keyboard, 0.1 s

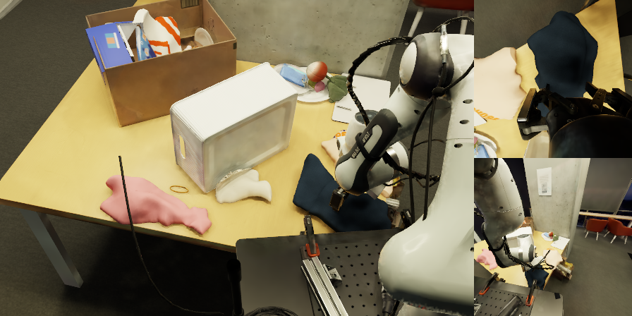R 320 1078 811, 0 100 1, -62 1 -79, 89. Camera 1153, 0 74 67, 100 0 0

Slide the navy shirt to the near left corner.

> d1 s3 x1
